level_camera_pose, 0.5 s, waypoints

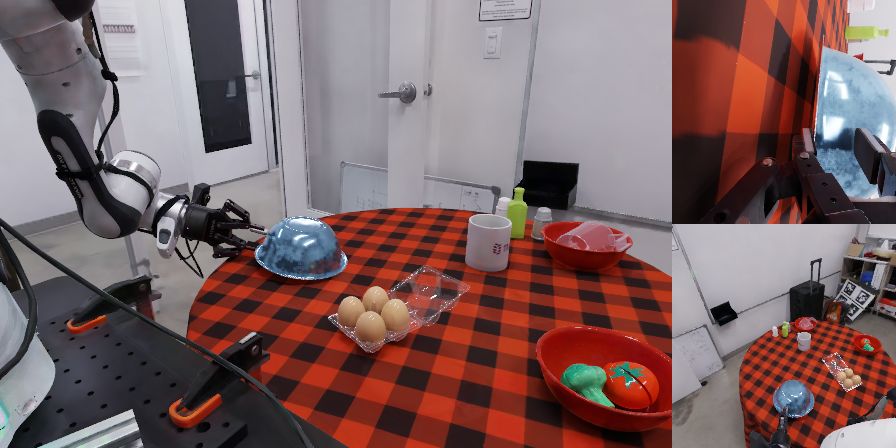R -177 367 880, 95 32 2, 32 -95 1, 35. Camera 416, -1 36 93, 100 3 0
R456592470595532502532405501035

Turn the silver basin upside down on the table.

R455594470593537502537407501036
